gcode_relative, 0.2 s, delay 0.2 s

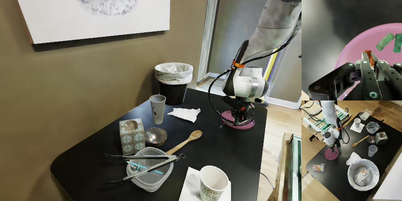R 320 -286 16, -1 1 -100, 83 -56 -1, 8. Camera 224 581 567, 60 -65 -47, -75 -66 -3

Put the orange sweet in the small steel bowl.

G91 G1 X0.4 Y-0.9 Z16.9 A0.0 B0.0 C0.0 S7.8
